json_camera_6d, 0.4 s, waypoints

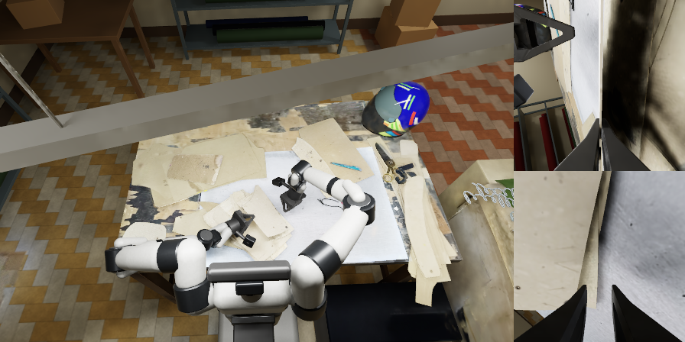R 130 163 1249, -23 70 67, 71 -35 61, 21. L -20 193 1216, 71 -24 66, -32 72 61, 2. Camera 1204, -2 -54 -84
{"right": {"position": [0.130, 0.163, 1.249], "rotation": [-0.669, -0.616, 0.416, 0.706, -0.352, 0.615], "gripper": 0.021}, "left": {"position": [-0.020, 0.193, 1.216], "rotation": [0.626, 0.647, -0.436, -0.321, 0.723, 0.612], "gripper": 0.002}}

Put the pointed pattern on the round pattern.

{"right": {"position": [0.130, 0.162, 1.249], "rotation": [-0.669, -0.616, 0.416, 0.706, -0.352, 0.615], "gripper": 0.022}, "left": {"position": [-0.022, 0.187, 1.204], "rotation": [0.620, 0.645, -0.447, -0.302, 0.722, 0.622], "gripper": 0.000}}
